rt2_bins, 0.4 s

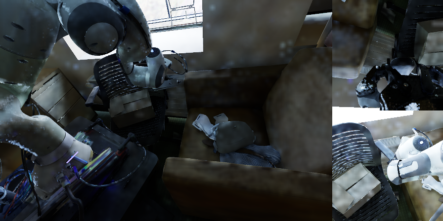R 626 -15 213, 35 27 -90, -60 80 1, 57. Camera 24 -560 797, 51 50 -70, 52 -83 -21

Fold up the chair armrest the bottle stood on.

0 128 128 130 128 127 129 211
